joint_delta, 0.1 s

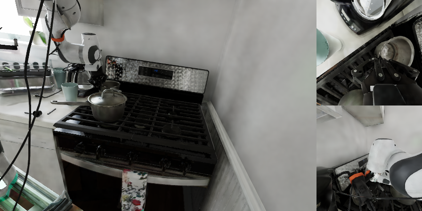R joints -11 24 23 -119 -19 156 132, 645 149 96, 28 10 -96, 93 -30 24, 9. Camera -111 -579 462, 85 33 -41, 41 -90 12

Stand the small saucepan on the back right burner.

R466449517472524496465491
